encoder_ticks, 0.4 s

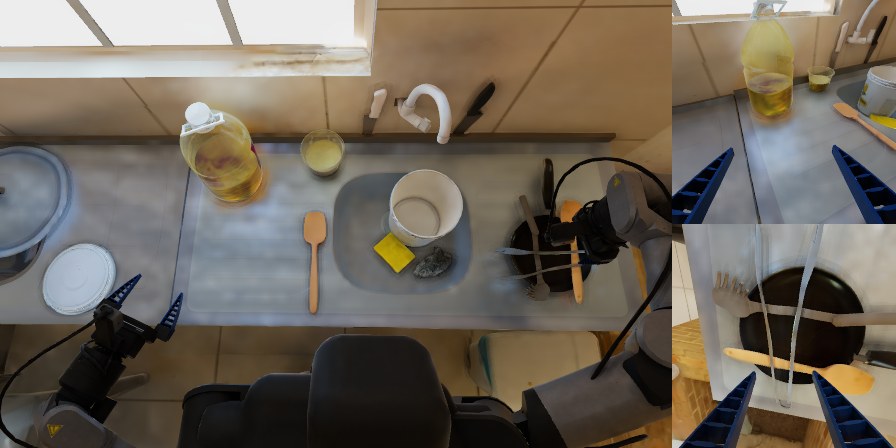R joints -103 -90 106 -63 70 -87 -14, 357 -536 119, -12 -8 -99, 98 12 -13, 62. L joints 26 22 70 -124 -67 -80 -39, 245 412 182, 89 -36 -27, -38 -93 -1, 101. Camera 137 2 999, 30 3 -95, 1 -100 -3
878,1026,3257,1331,2843,1058,1886,62,2349,2303,2846,640,1289,1134,1608,101

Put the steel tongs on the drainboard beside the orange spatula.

954,1007,3281,1250,2843,1187,1926,63,2349,2303,2846,640,1289,1134,1608,101
